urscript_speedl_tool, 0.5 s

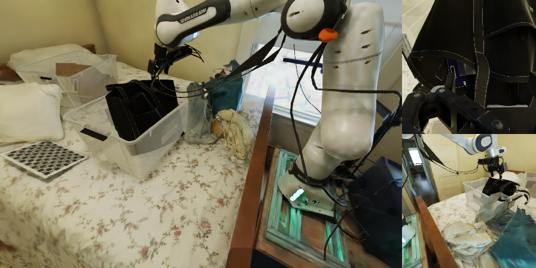R -187 307 824, -23 95 23, -52 8 -85, 88. Camera 669, 4 62 78, 100 -6 0

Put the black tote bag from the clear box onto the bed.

speedl(in_tool([-0.053, 0.001, 0.058, -0.04, -0.16, 0.07]), a=5)
rq_move(0)
